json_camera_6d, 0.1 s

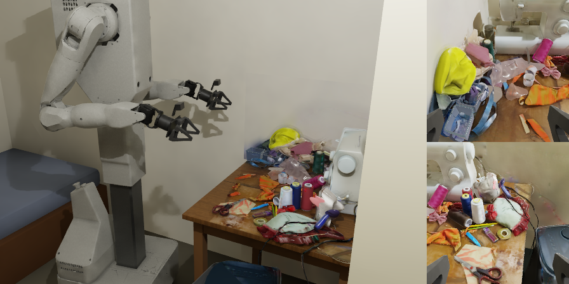R -80 -28 1698, 91 40 -13, -27 32 -91, 89. L 69 -183 2148, 90 42 -12, -28 35 -89, 90. Base. Camera 894, 0 -94 -34
{"right": {"position": [-0.080, -0.028, 1.698], "rotation": [0.318, -0.859, -0.401, -0.270, 0.323, -0.907], "gripper": 0.089}, "left": {"position": [0.069, -0.183, 2.148], "rotation": [0.330, -0.839, -0.433, -0.280, 0.351, -0.893], "gripper": 0.090}, "base": [0.000, 0.000, 0.000]}

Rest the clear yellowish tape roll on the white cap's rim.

{"right": {"position": [-0.080, -0.028, 1.698], "rotation": [0.319, -0.859, -0.401, -0.271, 0.323, -0.907], "gripper": 0.089}, "left": {"position": [0.069, -0.183, 2.148], "rotation": [0.330, -0.839, -0.433, -0.280, 0.351, -0.893], "gripper": 0.089}, "base": [0.010, 0.002, 0.000]}
